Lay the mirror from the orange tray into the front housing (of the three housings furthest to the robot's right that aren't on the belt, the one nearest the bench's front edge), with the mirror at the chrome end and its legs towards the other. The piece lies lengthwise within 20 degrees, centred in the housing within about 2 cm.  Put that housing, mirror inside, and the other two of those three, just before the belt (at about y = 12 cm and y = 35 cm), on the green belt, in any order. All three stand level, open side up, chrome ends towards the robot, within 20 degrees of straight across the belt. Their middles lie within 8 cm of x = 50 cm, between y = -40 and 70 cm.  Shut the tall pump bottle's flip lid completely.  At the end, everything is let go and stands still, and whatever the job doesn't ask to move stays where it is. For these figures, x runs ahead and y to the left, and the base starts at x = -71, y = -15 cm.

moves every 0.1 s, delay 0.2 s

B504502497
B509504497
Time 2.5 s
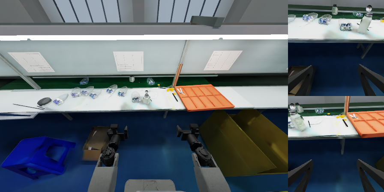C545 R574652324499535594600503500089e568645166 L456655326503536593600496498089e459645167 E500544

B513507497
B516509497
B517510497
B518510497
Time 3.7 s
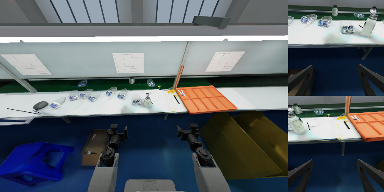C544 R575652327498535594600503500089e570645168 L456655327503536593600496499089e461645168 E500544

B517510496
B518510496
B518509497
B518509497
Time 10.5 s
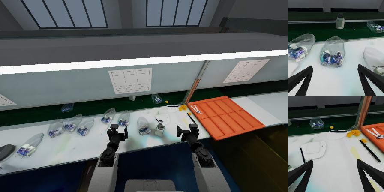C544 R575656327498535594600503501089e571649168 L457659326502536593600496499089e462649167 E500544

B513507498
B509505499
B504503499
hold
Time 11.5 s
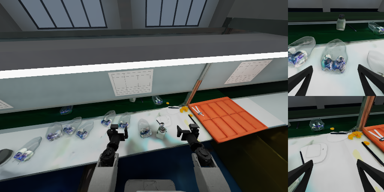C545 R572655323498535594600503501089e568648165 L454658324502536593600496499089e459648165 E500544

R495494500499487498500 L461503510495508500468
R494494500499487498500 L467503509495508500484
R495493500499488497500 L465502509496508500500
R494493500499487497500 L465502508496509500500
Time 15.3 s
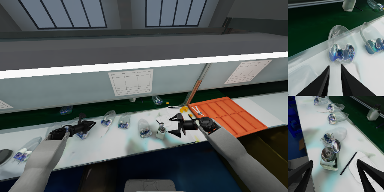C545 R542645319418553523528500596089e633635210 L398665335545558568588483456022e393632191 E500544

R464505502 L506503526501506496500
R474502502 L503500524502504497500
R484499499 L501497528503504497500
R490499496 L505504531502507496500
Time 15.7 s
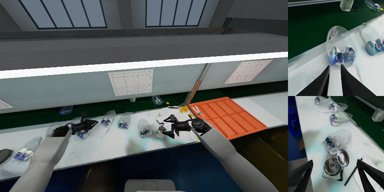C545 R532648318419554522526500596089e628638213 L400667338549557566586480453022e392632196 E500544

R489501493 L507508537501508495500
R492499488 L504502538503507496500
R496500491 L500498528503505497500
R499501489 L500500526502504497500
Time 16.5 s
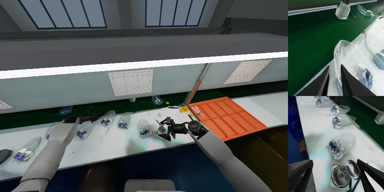C545 R525648314418553523527499596089e625640210 L403670359564549559575475439022e392632222 E500544

R504503478 L523512519501500499500
R503508479 L522519509495503503500
R503512484 L511516504493503505500
R502514489 L503509504495501504500
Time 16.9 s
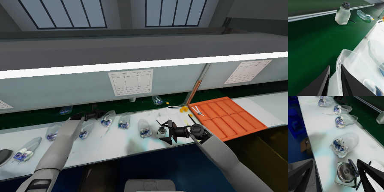C545 R526647308418553523527499596089e627639205 L409673367566546559574475437022e396634229 E500544

R501514495 L500503503497500503500
R501514498 L500503500498501502500
R501515499 L501503499
R500515498 L501503499
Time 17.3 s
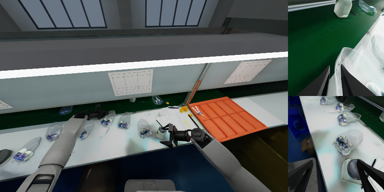C545 R527651305418552523526499596089e628638201 L411677368565552555574475437022e397634232 E500544

R501515498 L500500500499500500478
R502514497497502498500 L500501500499500500478
R503514497496502498500 L500500500500500500491
R503514497496502498500 L500500500500500500493
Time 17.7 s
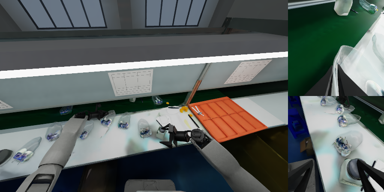C545 R526652305417550524526497597089e628638200 L411678368565553554574475437009e396633233 E500544

R503514497496502498500 L501501500500500500493
R504514497496502498500 L501500500500500500493
R504514497496501498500 L499496500
R504514497496501498500 L498494501
R503514497497502497500 L498494501
R503513498497502497500 L496494501500499500493
R503513497496501498500 L495493503500498500493
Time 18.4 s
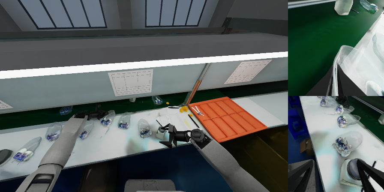C545 R526652305416550524526497597089e627638200 L411678368564554554574474438008e396633233 E500544

R503513497496501498500 L494493503
R503513497497502498500 L494494503500498500493
R503513498497502497500 L496495502
R503513497496502498500 L498496502
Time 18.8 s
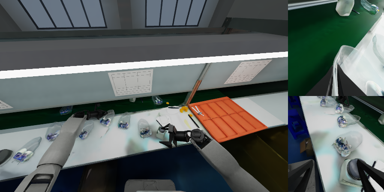C545 R526652305417550524526497597089e627638200 L409676368564554555575474439008e396633233 E500544

R503513497496501498500 L500498501
R503513497496501497500 L500498501
R504514497497502497500 L500498501
R503513497497502498500 L500498501
R503513497496501498500 L500498501
R503513497496501498500
R503513497497502497500
R503513497497502497500
R503513497496501498500
R503513497496501498500
R503513497496502498500
R505507497497502498500 L488498505500496500493
R506500497497501498500 L476497511500493500493
R518497500497501498500 L468496516501490500493
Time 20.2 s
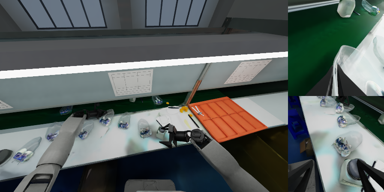C545 R526652305417550524526497596089e628638200 L408675369563554556576474440008e396632233 E500544

R529495505 L466499517500489500493
R534494508 L469500515500489499493
R534498509 L472502514500489499493
R533500508499501499500 L472502513500490499493
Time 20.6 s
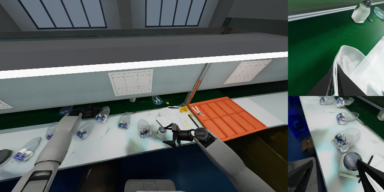C545 R532651305418552523527500596089e630636199 L396673374555554563582476449008e395631236 E500544

R536503509 L471503513499490499493
R522503504 L482501509500494499493
R523504508498505499500 L481500508500494500493
R527504511497508499500 L476503508500493500493
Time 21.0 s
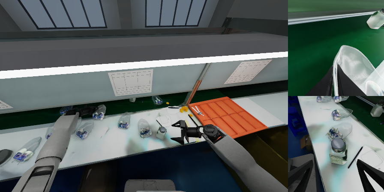C545 R547650311419553524528499596089e636631199 L382673380544554571590475463008e396631240 E500544

R532506512496509499500 L468502511500491500493
R522505509498506499500 L479501507500494499493
R521506508498506499500 L481501508501495499493
R527506511497508498500 L476505509501495500493
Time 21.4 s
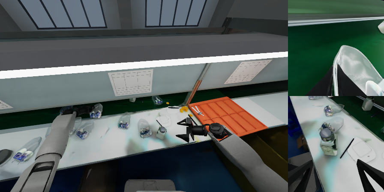C545 R557650315422555530536501593089e638629198 L372674383537555575593475473008e397629244 E500544

R533507513496509498500 L468506511500493500493
R524505510498506498500 L480502508500496500493
R522505509498506499500 L486502509501497500493
R527506511497508499500 L486505511501498501493
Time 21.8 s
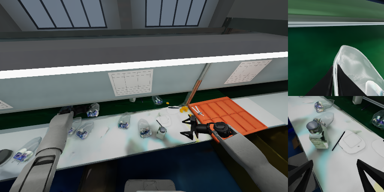C545 R568652320426557535545503589089e639628197 L361675386531554578594473481008e397626250 E500544

R533507514497509498500 L481508513500497500493
R524505511498506498500 L489503511
R520505509498506499500 L496500510
R527506512497508499500 L499503509
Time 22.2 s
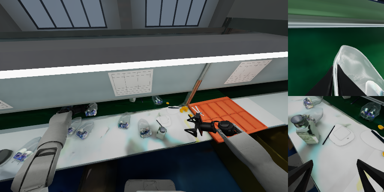C545 R578653325431560540553504585089e640628197 L354678389527555579595474485008e397622257 E500544

R533507515497509498500 L497508509
R524505512498507498500 L500504507
R521504511499506499475 L502499506
R527504514499508499475 L504502502
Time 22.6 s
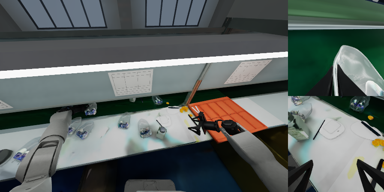C545 R588656329436563544561506579089e641627198 L352679392528554580595474485008e398618264 E500544

R534507517497510498487 L504503500
R523503512498507499500 L504503500
R521502512499506499500 L503504500500500501516
R526505514498508499500 L502503500500500501516
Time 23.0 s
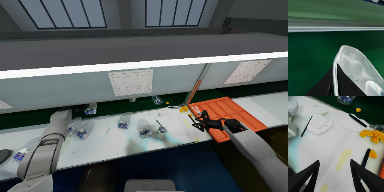C545 R599659334443566549568506573062e641627200 L352678393528554580595474485008e398617265 E500544

R534507518497510498500 L502502500500500500514
R523504512499507498500
R522503512499506498500
R526506513498508499500 L498500500
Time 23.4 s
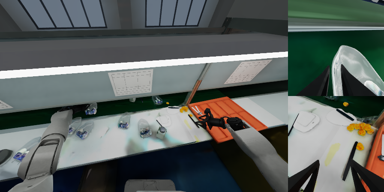C545 R609661339449568552575506566063e641627202 L352679393528554580595474485022e399617265 E500544

R535507518497510498500 L498500500
R522505511498507499500e504496508
R521503512499507499500e504496508
R526506513498508498500 L499498501
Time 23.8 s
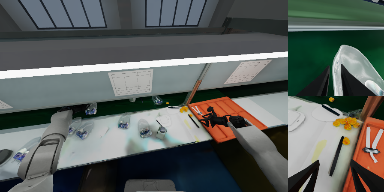C545 R619663344456571555582506557063e641627206 L352679393527554580595474485022e399617266 E500544

R532509516497509498500
R523504512499506498500
R517502510499505499500
R515504508499505499500
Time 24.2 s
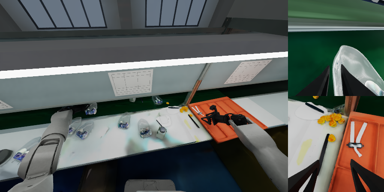C545 R629665349463573558587505549063e642627209 L352679393527553580595474485022e399617266 E500544

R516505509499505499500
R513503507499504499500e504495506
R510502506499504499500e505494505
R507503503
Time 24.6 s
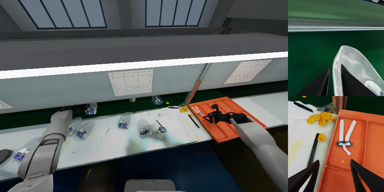C545 R635666353468574559590504544063e642627212 L352679393527553580595474485022e399617266 E500544

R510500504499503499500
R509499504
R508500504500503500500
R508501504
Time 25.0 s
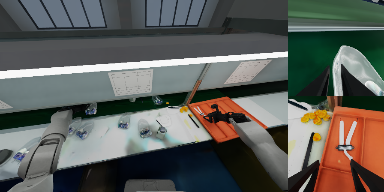C545 R637668354470575559591504541063e643626214 L352679393527553580595474485022e399617266 E500544

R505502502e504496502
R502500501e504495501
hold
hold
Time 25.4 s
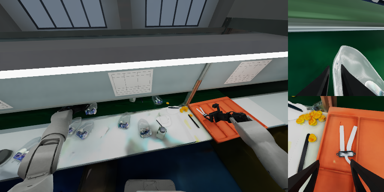C545 R640669355471575559592505539063e643626215 L352679393527553580595474485022e399617266 E500544

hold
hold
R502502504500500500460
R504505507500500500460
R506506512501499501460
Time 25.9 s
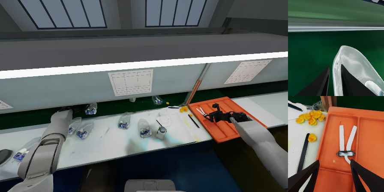C545 R640668355472575559592504539056e644625215 L352679393527553580595474485022e399617266 E500544

R506505512501499501471
R506504511501499501487
R503501507
R502501506
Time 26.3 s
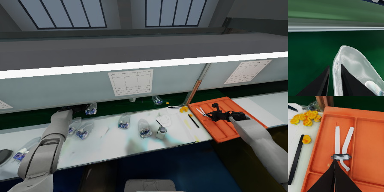C545 R642671359471575560592504539000e643625219 L352679393527553580595474485022e399617266 E500544

R502503505e503495506
R502504506501499500500e503495507
R504503507
R506501507501499500500
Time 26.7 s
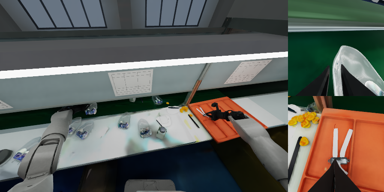C545 R642673361469574560591505541000e643624221 L352679393527553580595474485022e399617266 E500544

R505499506
R502498503
hold
hold
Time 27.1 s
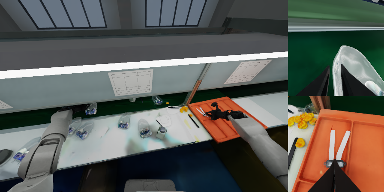C545 R644673363469573561591504541000e644624224 L352679393527553580595474485022e399617266 E500544

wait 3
R500502500
R500503500
R500503500
R500502501
R500502501
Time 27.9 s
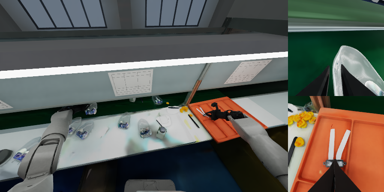C545 R644674363469573560591504541000e644623224 L352679393527553580595474485022e399617266 E500544

R500502501
R499502501
R499502500
R499502500
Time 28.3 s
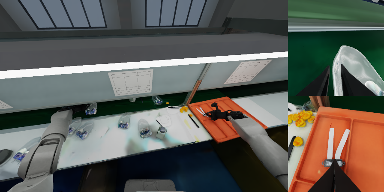C545 R645675363469573560591504541000e644623224 L352679393527553580595474485022e399617266 E500544

R499502501
R500504500
R499504500
R499503501
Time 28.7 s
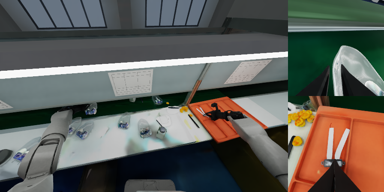C545 R645675363469573560591504541000e643624224 L352679393527553580595474485022e399617266 E500544

R499503500
R499504500
R499505499
R499506499
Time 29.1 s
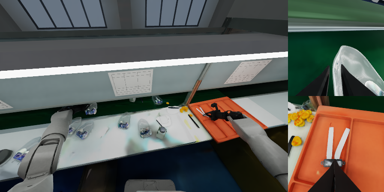C545 R645676364469573561591504542000e643624224 L352679393527553580595474485022e399617266 E500544

R500500500
hold
hold
hold
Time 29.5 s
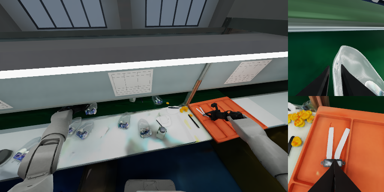C545 R645676364469573561591504542000e643624224 L352679393527553580595474485022e399617266 E500544

hold
R500503500
R500504500
R498503500
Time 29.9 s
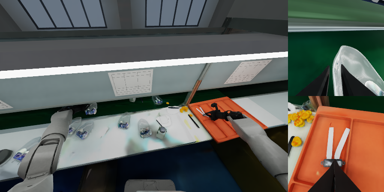C545 R645676364469573561591504542000e643624224 L352679393527553580595474485022e399617266 E500544

R497503499
R493503499
R491502499
R490503499
R490502499
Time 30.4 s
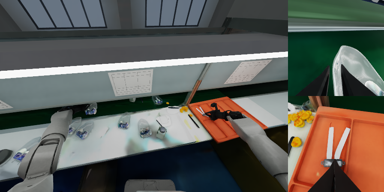C545 R645676364469573561591504542000e643624225 L352679393527553580595474485022e399617266 E500544

R492502498
R492502498
R492501498
R492501498
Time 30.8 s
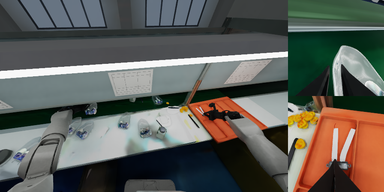C545 R641676364469573561591504542000e642625224 L352679393527553580595474485022e399617266 E500544

R494501499
R498501499
R500493500
R500486499
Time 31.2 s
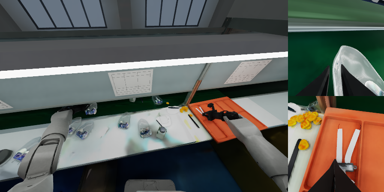C545 R638676364469573560591504542000e641626224 L352679393527553580595474485022e399617266 E500544

R502476495501500501540
R505469491501500501540
R507480492500500500540
R503494495500499499535
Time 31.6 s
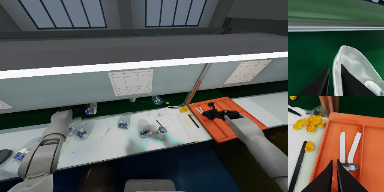C545 R636673363468573560591505542008e642626223 L352679393527553580595474485022e399617266 E500544

R499501498500500500522
R496504498500500501510
R498503499
hold
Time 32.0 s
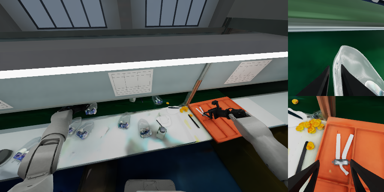C545 R640666362469573561591504542062e645623221 L352679393527553580595474485022e399617266 E500544

hold
hold
R501503502497503499493
R502506504494506498493
R502509507491508497500
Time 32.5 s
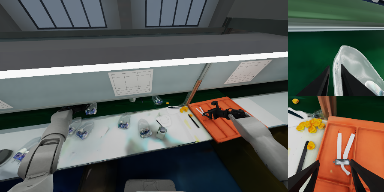C545 R639667361469573561591504541062e644623221 L352679393527553580595474485022e399617266 E500544

R502505510492508497500
R504502511494508498500
R502500508497505499500e502496510
R502501506497504499500e504493509
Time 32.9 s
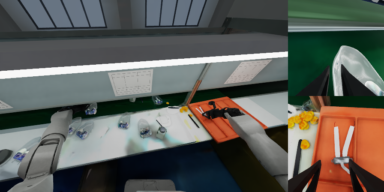C545 R640671362477581554595506531056e642625225 L352679393527553580595474485022e399617266 E500544

R503503504495504498500
R509501507495506497500
R505499509496506498500
R501500507496504498500
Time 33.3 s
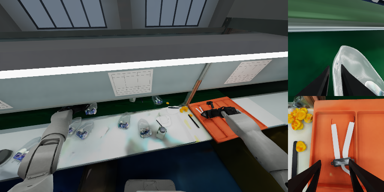C545 R640674363482585549597506524056e642624228 L352679393527553580595474485022e399617266 E500544

R501499502497501499500e514482507
R511492503
R508494503
R502499501
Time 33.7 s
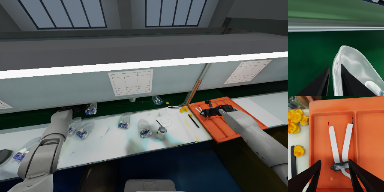C545 R639676365485587546598506521056e645619232 L352679393527553580595474485022e399617266 E500544

hold
hold
hold
hold
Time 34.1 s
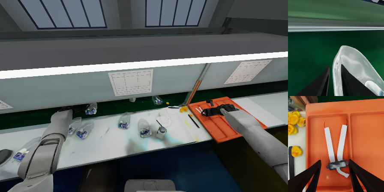C545 R641674366486587547598505519056e646619232 L352679393527553580595474485022e399617266 E500544

R501503499
R501507498
R501509498
R500509500e507492500
R499507499e507492500
R499503498
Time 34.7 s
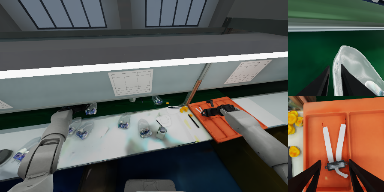C545 R642675366487587547598505519056e646619232 L352679393527553580595474485022e399617266 E500544

R500502497
R495502498
R492502498
R490502497e506492499
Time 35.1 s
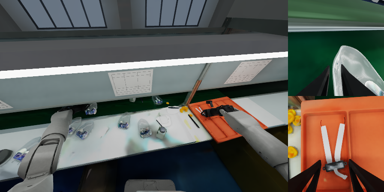C545 R642677366487587548598504519056e647617232 L352679393527553580595474485022e399617266 E500544

R489501497e509489499
R491499498
R493497499
R493498500
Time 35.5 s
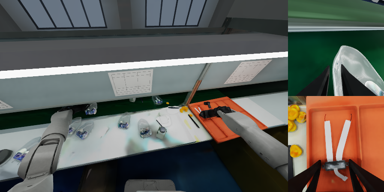C545 R638679364487588547598504519056e648616232 L352679393527553580595474485022e399617266 E500544

R493499500e505493501
R496499500e506492501
R501492500
R503484501
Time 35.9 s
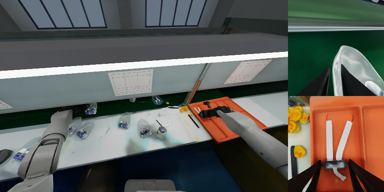C545 R636679364487588547598505519056e649615231 L352679393527553580595474485022e399617266 E500544

R503485498507496502508
R504485496514492504508e523473481
R508492490516490504506e525471475
R511496485515490503500
